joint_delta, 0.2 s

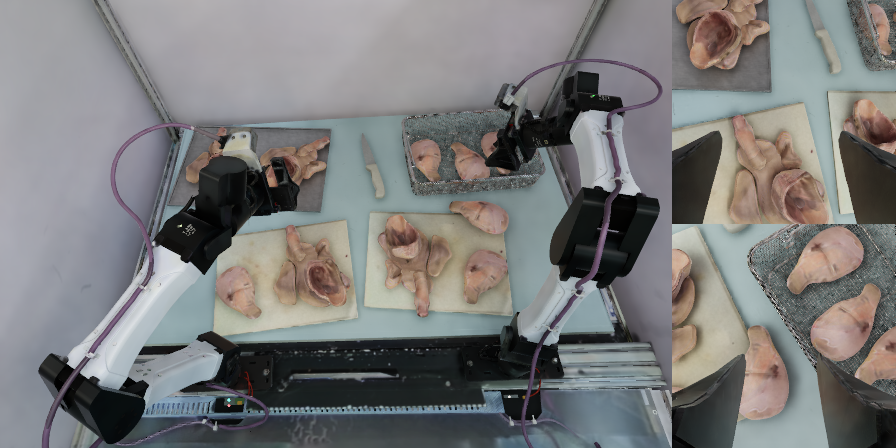R joints -15 103 97 -62 -50 -66, 409 -307 223, 45 67 -59, 85 -52 5, 52. L joints -30 58 61 -30 -13 -20, 292 167 288, 86 -25 -44, -16 -96 23, 83. Camera -200 16 931, 53 4 -85, -2 -100 -6

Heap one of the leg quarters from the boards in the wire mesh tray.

R511501483512529507501
